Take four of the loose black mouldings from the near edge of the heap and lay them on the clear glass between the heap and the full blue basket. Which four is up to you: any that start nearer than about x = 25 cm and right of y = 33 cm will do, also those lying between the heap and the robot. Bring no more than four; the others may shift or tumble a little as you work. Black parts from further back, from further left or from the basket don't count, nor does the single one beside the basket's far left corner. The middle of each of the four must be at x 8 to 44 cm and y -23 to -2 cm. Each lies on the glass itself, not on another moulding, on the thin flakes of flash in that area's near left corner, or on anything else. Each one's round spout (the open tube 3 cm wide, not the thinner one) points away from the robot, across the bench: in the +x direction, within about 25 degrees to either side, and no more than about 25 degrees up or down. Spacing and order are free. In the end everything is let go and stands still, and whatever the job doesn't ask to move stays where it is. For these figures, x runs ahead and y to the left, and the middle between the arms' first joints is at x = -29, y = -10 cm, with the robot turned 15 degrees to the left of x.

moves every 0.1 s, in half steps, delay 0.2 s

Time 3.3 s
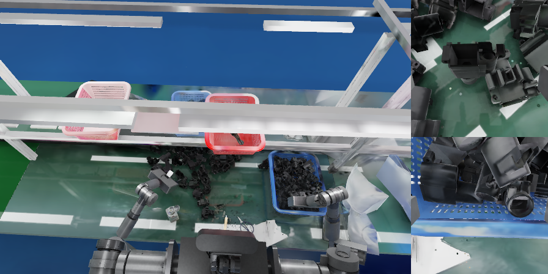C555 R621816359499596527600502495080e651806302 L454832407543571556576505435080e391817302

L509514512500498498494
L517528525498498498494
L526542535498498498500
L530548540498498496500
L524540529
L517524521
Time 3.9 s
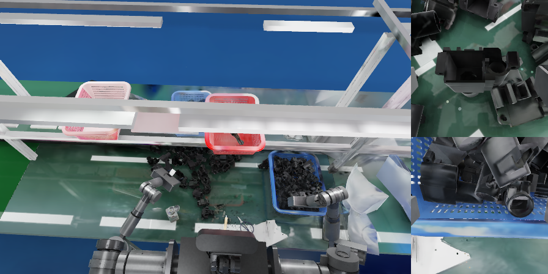C555 R621816359499596527600502495080e651806302 L457839412543571556577504436075e394818303

L509512510
L502502502
L502500500500500500473
L500500500502500500473
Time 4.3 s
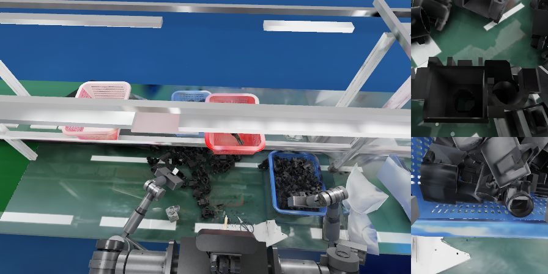C555 R621816359499596527600502495080e651806302 L460844416543571555577502436075e397818305

L500500500500500500485
L500502500500500500485
L500498502502500500485
L500486498
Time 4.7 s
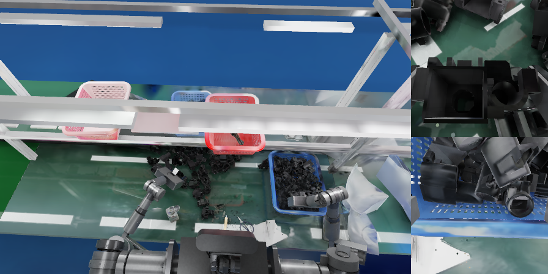C555 R621816359499596527600502495080e651806302 L460844416543571555577503436064e397818305

L500470500
L502452502
L502440502
L500446504
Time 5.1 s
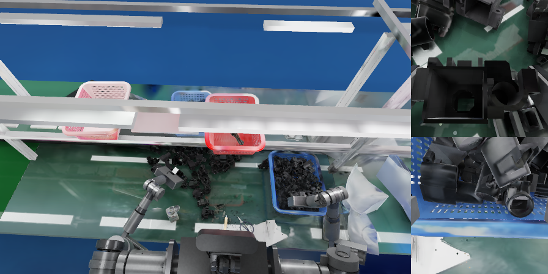C555 R621816359499596527600502495080e651806302 L460840416543571555577503436064e397817307

L500460504
L500480504
L500494502
hold
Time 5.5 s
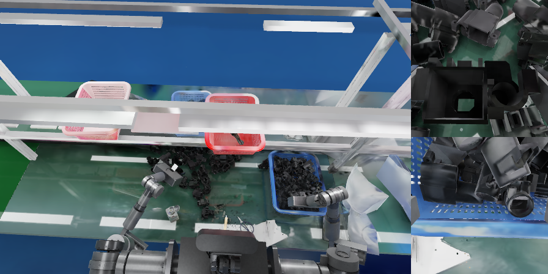C555 R621816359499596527600502495080e651806302 L460831416543571556577503436064e397816311

hold
L513492487504508506490
L524484473509514514490
L542478460519530525490
L557474451528544534490
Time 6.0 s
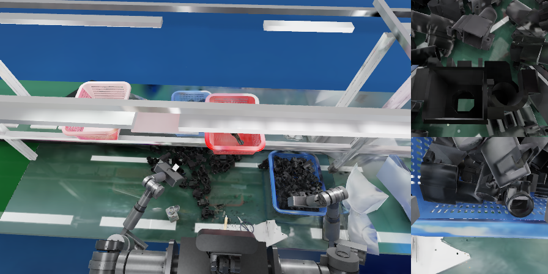C555 R621816359499596527600502495080e651806302 L463829414543571556575506434064e397815312

L572482456530550542490
L586486465531554546490
L595490481533556546490
L600494492535558546490
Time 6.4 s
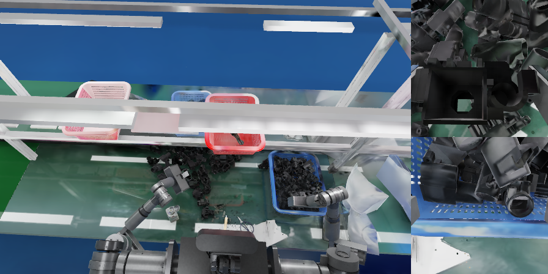C555 R621816359499596527600502495080e651806302 L476825405542572556542539418064e396813317

L600496494533556546490
L600494496533556548490e565476552
L600492496533558548490e579480544
L608494492531558544490
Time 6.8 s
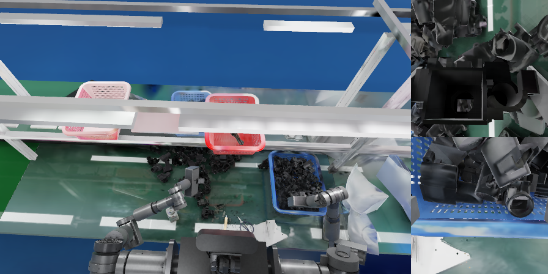C555 R621816359499596527600502495080e651806302 L496825403539573557486565425064e402806331

L604494496533558546490
L600492498533556546490e599488510
L600500500529554544490e605502486
L600512498524552541490
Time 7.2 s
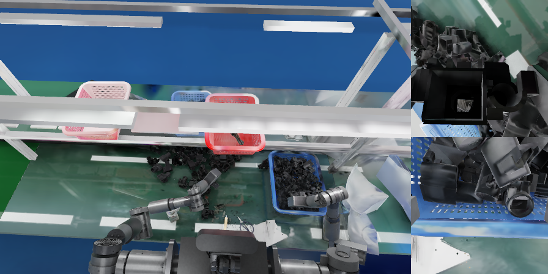C555 R621816359499596527600502495080e651806302 L517825402537573558434564461064e417800340

L583528513524552541490
L570542528526552543490e564490492
L554558535526550543490e553494489
L546572531524550543490
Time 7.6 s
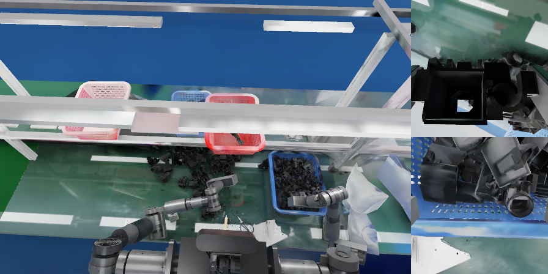C555 R621816359499596527600502495080e651806302 L535829405535573558408539507064e435798339

L529574524520542537490
L517572517514530527490e527504482
L508556508507516516490e520514473
L502542498502506506490
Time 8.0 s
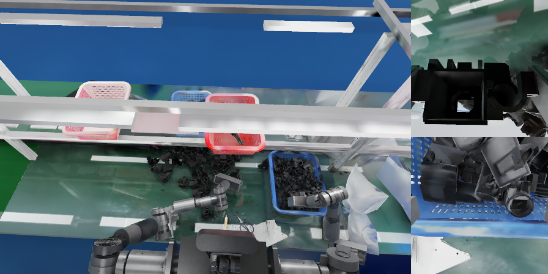C555 R621816359499596527600502495080e651806302 L544844411534574559410506544064e443797338

L502522496500504502517
L500506498500502502517e503506490
L500500500500500500506e503506490
L502500498
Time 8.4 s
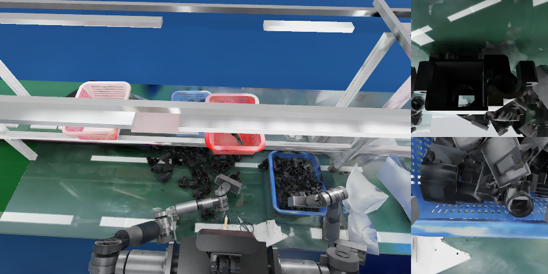C555 R621816359499596527600502495080e651806302 L544851412533574558413500549077e445799335

L502500500
hold
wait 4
R478504503502498502466 L491484486
R456508507504496502466 L481468475
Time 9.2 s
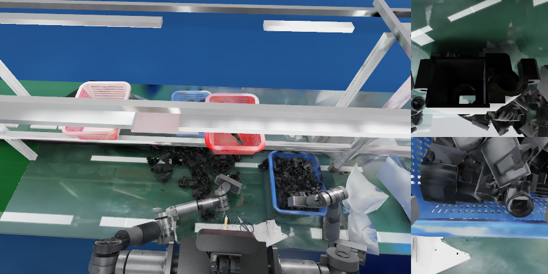C555 R621816359499596527600502495080e650806302 L544851412533574558413501549080e445799334

R425512512510490505486 L458456472496500502500e476530471
R399514516516486507500e474516495 L434454472494500504500e470534468
R381518515519484509500e469520492 L410456475486500503500
R377520517520482507500 L387460486484502505500
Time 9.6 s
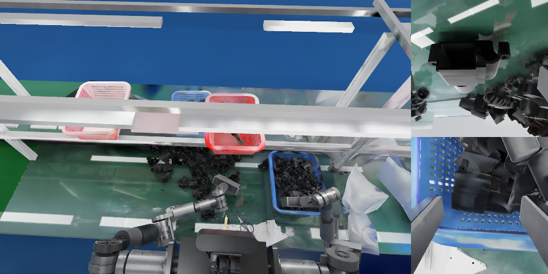C555 R610818361495594532600505500048e646808302 L538843407532575557413500549080e441802332

R373520515521484509500 L378458499484500507500
R371520515521482509500 L374460499484500509500e441498515
R371522515520482507500 L374456501484500509500e441494517
R371522513522484507500 L376458497484498507500
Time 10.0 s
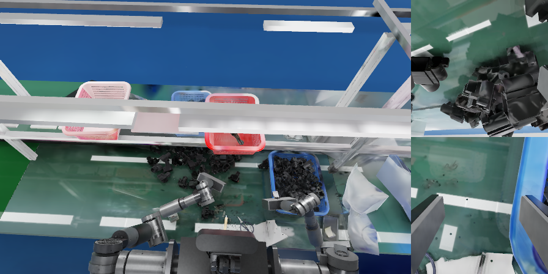C555 R583821366485587547599510513047e637813299 L515835403529584546414502550080e429805333

R368522512522484507500 L374454499486500507500
R370522511520484505500 L374456497484500509500
R371522513522484505500 L374456501484498509500e418460541
R371522513522484505500 L374456501484500509500e408452541
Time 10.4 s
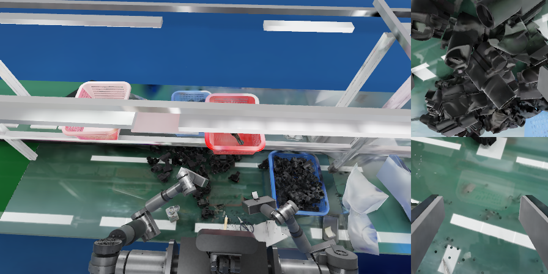C555 R556824371475576560596511527047e627818294 L488826401523591535414503550080e416802338

R370522511522486505500 L376458505487500511500
R371520513522486505500 L390462502488498509500
R383524515520488503500 L422472502492498504500
R397524522520490503500e452504493 L446480503e443468511
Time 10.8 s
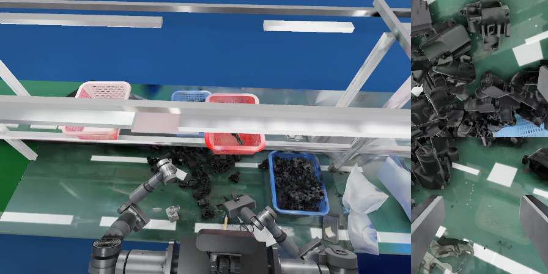C555 R529828376465563570592508538047e617821291 L462818399517596522414503550080e400794344

R431524522512492501500 L472490502e453472511
R463526522504496502500 L484498503
R485512515
R496504502
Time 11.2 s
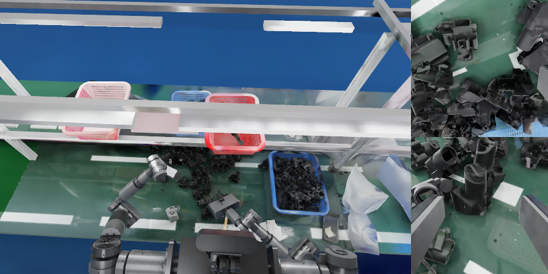C555 R511833381460553574589505545047e609821290 L452815400515597520413503549080e391789346

hold
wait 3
R489512517
R478524533500502500500
R469532548498504500500
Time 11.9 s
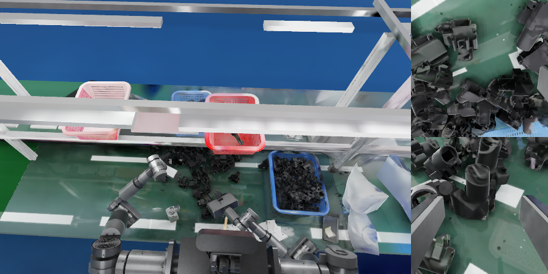C555 R509835383459553574589505545047e607821291 L452815400515597520413503549080e391789346

R461538556498504502500
R470528544
R482520527
R491508515500500500491
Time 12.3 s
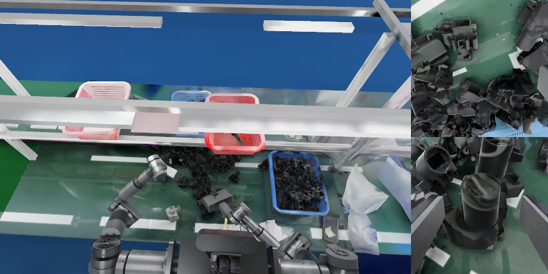C555 R503842393461553575590506543047e601819296 L452815400515597520413503549080e391789346

R498502504500500500491
hold
hold
hold
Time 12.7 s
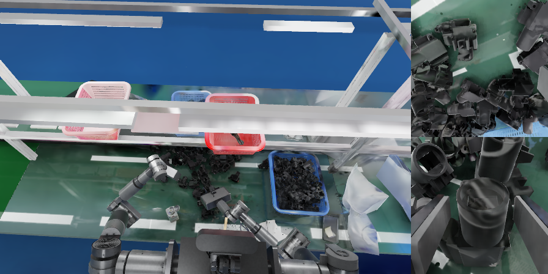C555 R501844395461553575590506543039e599818298 L452815400515597520413503549080e391789346

hold
R500500500500500500473
R500500500500500500473
R500500500500500500488
R500500500500500500488
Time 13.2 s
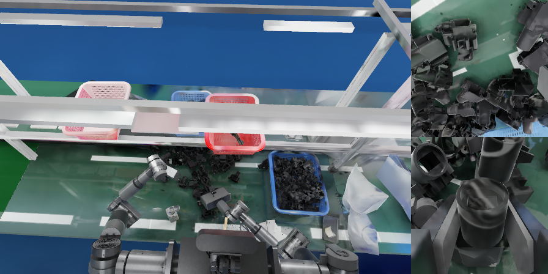C555 R501844395461553575590506543024e599818298 L452815400515597520413503549080e391789346

R500500500500500500488
R510488497
R522478493
R520456493
R514438497
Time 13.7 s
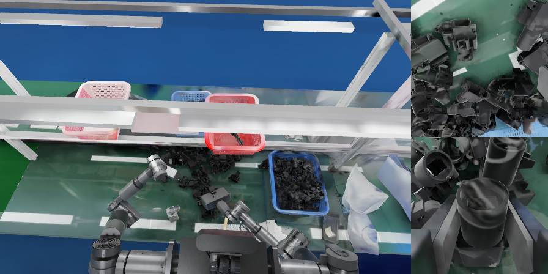C555 R501842394460553575590507543024e600818298 L452815400515597520413503549080e391789346

R506446500
R502458502
R500478502
R500492502
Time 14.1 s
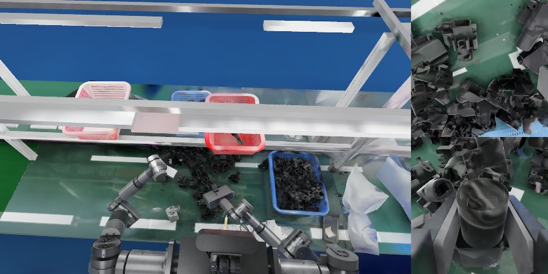C555 R504832393460553575590507543024e601818299 L452815400515597520413503549080e391789346

hold
hold
R516500493492500498490
R533500486484500499490
R557498479472504500490
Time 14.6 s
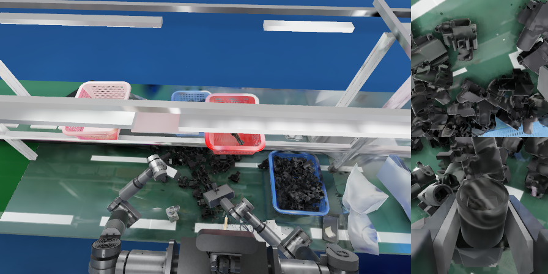C555 R505830393460554574590507543024e601817300 L452815400515597520413503549080e391789346

R575500472460508498490
R584496469454512497490
R594496467450514495490
R594492467450514495490
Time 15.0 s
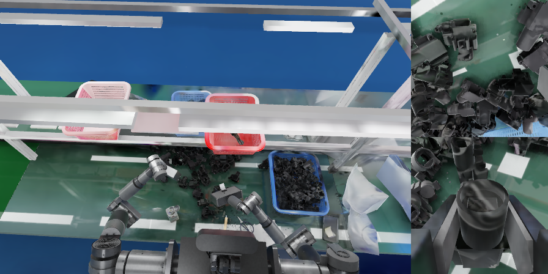C555 R518832386464573559592516536024e604816304 L452815400515597520413503549080e391789346

R594492467450514493490
R594494467449516489490
R594494467449518487490
R590500467451518485490
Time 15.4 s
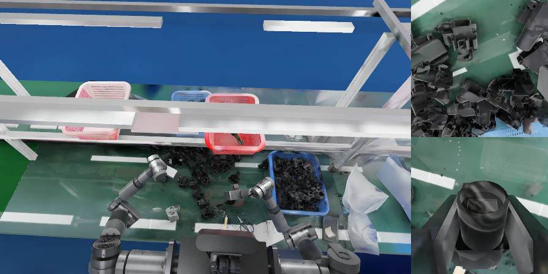C555 R539832377474593527596521519024e604811313 L452815400515597520413503549080e391789346

R590508467453518483490
R575528474457516482490
R559546481461516482490
R537558484469512484490
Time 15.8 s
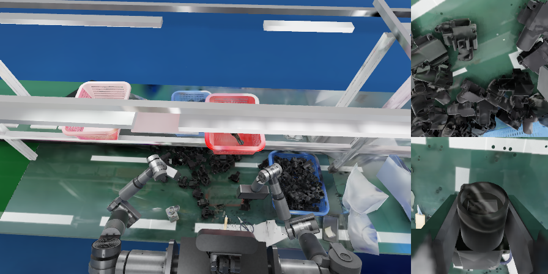C555 R558834368487599493599513500024e605805322 L452815400515597520413503549080e391789346

R520566491475508487490
R508552496486504493490
R502534498
R500518498498502500522e510500499
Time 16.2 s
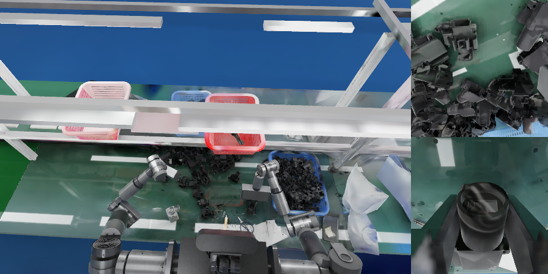C555 R566847365497596472599500489024e606804324 L452815400515597520413503549080e391789346

R500506498498502500522e510498503
R504502500500500498508
hold
hold
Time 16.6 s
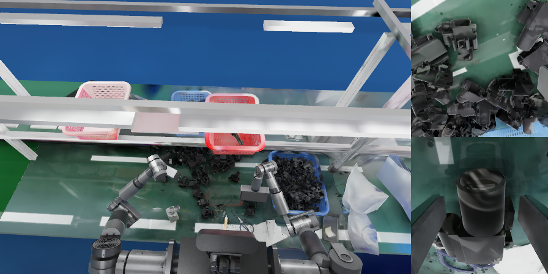C555 R565850365497596471599500489045e606804324 L452815400515597520413503549080e391789346

hold
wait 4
R500478496 L507500490494492494467
R500458492 L515500477487484489467
R504434494514502507515 L522498465481474481487
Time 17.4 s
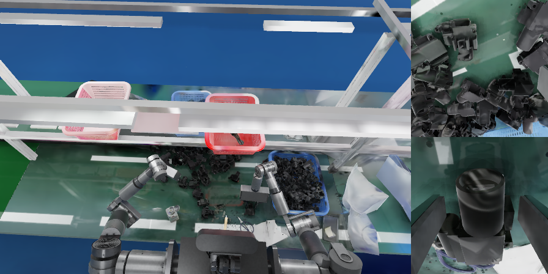C555 R566849365497596471599499489045e606804324 L452815399516597520412504548070e391790346

R508416494527504514515 L528500456475464475500
R516408499539506522500 L537500454466458474500
R522404503550508525500 L543500451460454472500
R532416502545510523500e568516468 L552500459458454474500
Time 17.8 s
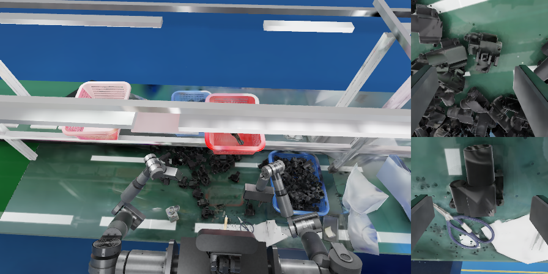C555 R566833364489598485599509487060e610805322 L457815391527596509406524524048e396795343

R538428504541510522500e574512470 L558500467455456477500
R546460505531506512500 L561512482453458479500
R544486501518504507500 L558528495451458481500e543512487
R524498499506502504500 L546540503447460485500e530506492
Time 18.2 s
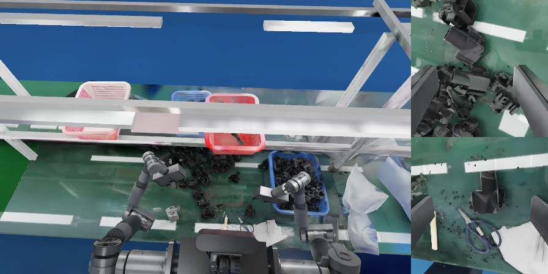C555 R572816365473594518595530488060e622808316 L468815384544589490411541479048e408800339

R508502500 L533550512445462489500
Re522494503 L529552516441462491500
Re526492503 L525552519440466493500
R506502500 L521544517448472497500
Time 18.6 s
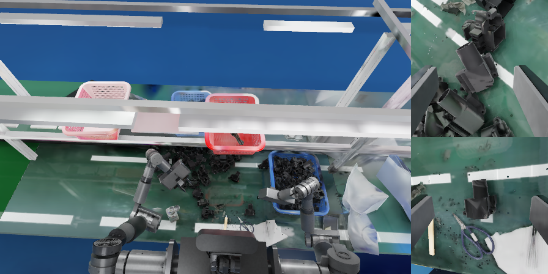C555 R577815365470593523594533488060e627809312 L476825385559576472429532437048e415801337

L519538515454476499500
L515530513466484498500e494476526
L511522511476490499500e489478525
Re520494503 L502512506490496503500
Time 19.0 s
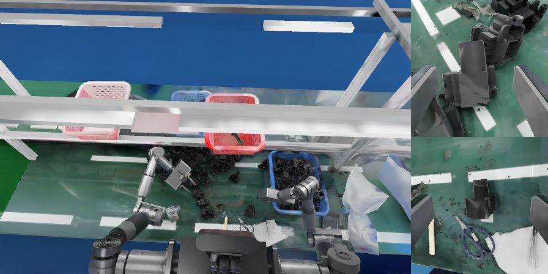C555 R577815365470593523594533488060e629808312 L481835388568561459445506417048e418798341

Re518494503
hold
hold
hold
